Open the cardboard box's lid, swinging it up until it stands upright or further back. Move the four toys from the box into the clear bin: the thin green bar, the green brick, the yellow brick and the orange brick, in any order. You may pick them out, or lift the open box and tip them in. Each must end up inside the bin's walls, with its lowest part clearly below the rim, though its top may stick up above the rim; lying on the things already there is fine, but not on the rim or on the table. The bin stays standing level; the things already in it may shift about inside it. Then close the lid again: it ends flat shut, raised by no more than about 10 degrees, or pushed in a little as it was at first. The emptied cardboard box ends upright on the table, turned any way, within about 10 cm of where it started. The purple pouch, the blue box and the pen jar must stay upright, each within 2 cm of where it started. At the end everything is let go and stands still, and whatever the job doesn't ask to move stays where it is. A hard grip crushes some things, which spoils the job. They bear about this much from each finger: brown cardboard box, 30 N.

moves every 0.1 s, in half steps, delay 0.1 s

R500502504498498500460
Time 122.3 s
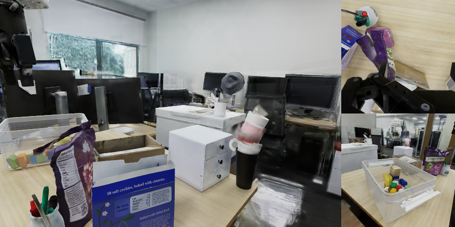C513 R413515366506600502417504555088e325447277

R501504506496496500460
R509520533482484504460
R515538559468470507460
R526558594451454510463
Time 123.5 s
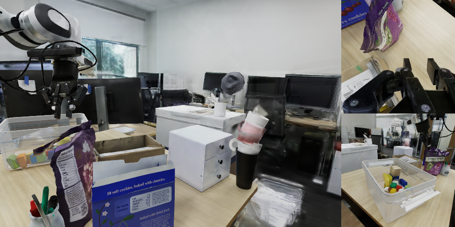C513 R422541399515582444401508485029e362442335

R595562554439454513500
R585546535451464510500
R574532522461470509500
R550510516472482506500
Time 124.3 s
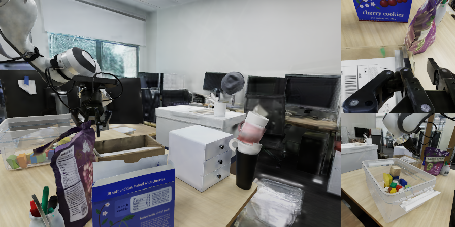C513 R438554405527563427409493460029e374456358

R506482505494500501500
R504484504494500501500
R504484504494500501500
R505488506
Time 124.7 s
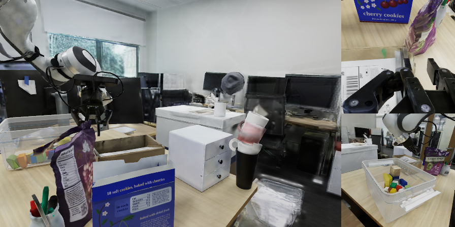C513 R438553405527562427409492460029e374456358

R505494506
R502498504
hold
hold
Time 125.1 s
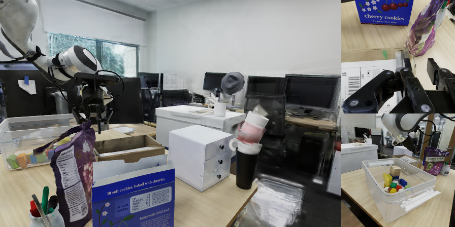C513 R439552406527561426409491460029e375457359

hold
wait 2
R503510490
R506520481
R513538465
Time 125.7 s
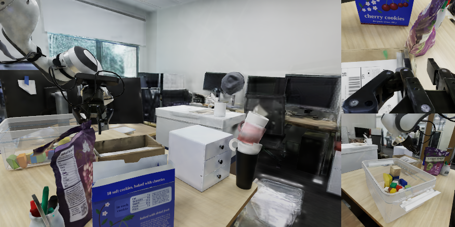C513 R439552406527561425409491460029e375457359

R518556452
R518560452
R516556458
R513550465506498499500
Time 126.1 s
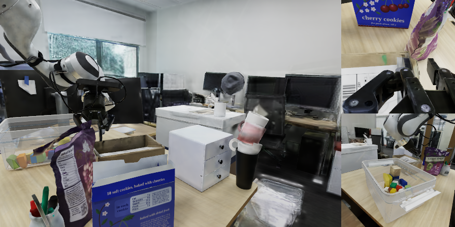C513 R442558400527559424409490460029e376458359

R512546471506498499500
R508538477508498499500
R505532484508500497500
R501524488508500497500
